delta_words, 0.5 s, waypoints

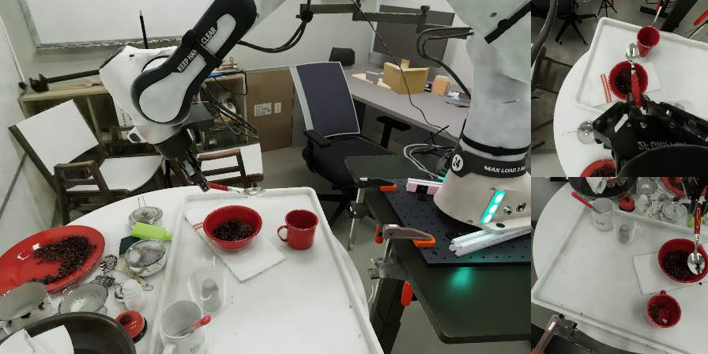R -154 418 671, 38 91 15, 37 0 -93, 18. Camera 626, 0 51 86, 100 0 0

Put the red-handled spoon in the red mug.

R right 13 down 6 away 2 tipright 1 close 17
